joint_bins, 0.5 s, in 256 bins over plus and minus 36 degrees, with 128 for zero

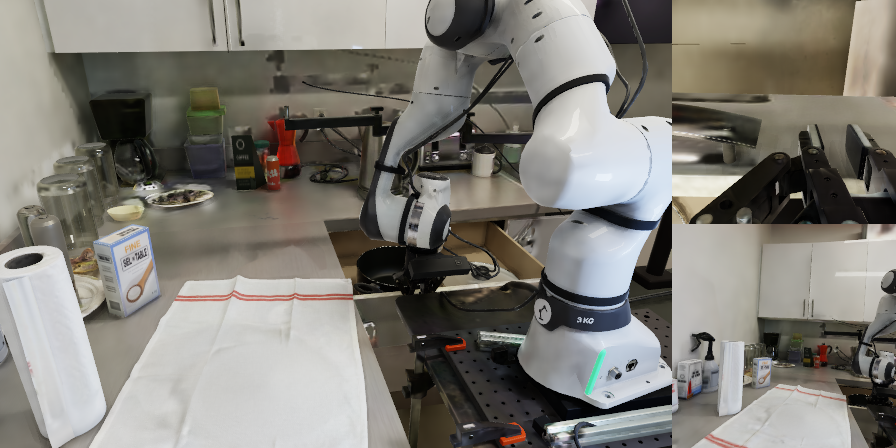R joints -81 44 12 -139 49 192 -31, 412 93 139, 8 0 -100, -1 100 0, 24. Camera -520 463 795, 90 -16 -41, -18 -98 0

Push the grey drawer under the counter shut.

131 113 126 107 127 120 131 70
